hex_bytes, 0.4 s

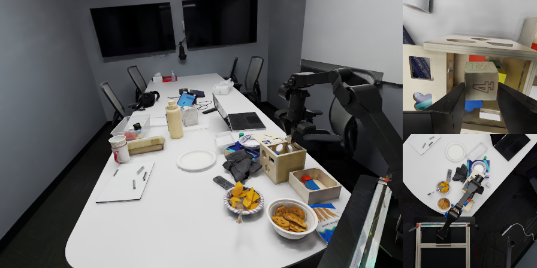R 349 416 821, -4 100 8, 31 9 -95, 26. Camera 602, -4 41 91, 100 10 0

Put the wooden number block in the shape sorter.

7F07E78107F48037BEC2C
